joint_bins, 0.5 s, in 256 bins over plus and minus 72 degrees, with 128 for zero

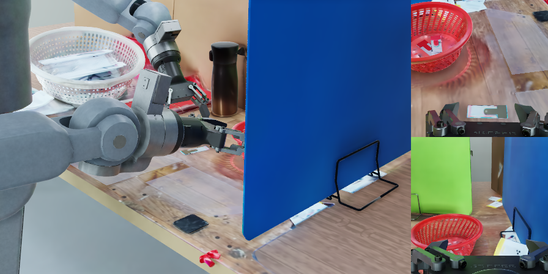R joints -98 80 34 127 9 -13 -5, 417 -215 136, 95 14 -27, 14 -99 -1, 103. L joints -19 -45 82 -83 -49 1 43, 465 49 46, -4 -69 -72, -100 7 -1, 78. Camera -112 -908 483, 50 78 -38, 84 -54 -1

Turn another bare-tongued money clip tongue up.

128 128 128 128 128 128 128 255 130 134 127 123 124 131 121 87
